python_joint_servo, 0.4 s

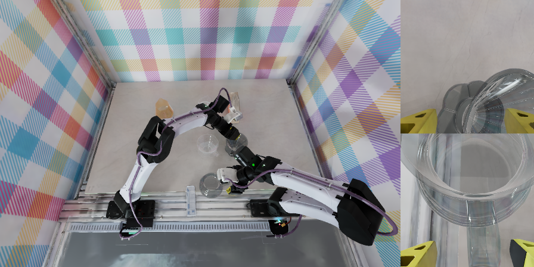R joints 46 60 25 -33 -24 -43, 98 -111 58, -6 53 -85, 100 7 -2, 54. L joints -45 136 110 -34 34 2, 333 -160 78, -11 -70 -71, -80 -37 48, 50. Camera -108 0 854, 50 1 -87, -1 -100 -1
right.servo_j([0.796, 1.047, 0.432, -0.574, -0.421, -0.756])
right.gripper.move(0.054)
left.servo_j([-0.790, 2.373, 1.925, -0.589, 0.598, 0.027])
left.gripper.move(0.050)

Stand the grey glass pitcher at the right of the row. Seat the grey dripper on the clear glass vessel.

right.servo_j([0.803, 1.055, 0.435, -0.546, -0.414, -0.753])
right.gripper.move(0.012)
left.servo_j([-0.790, 2.371, 1.907, -0.586, 0.577, 0.013])
left.gripper.move(0.008)
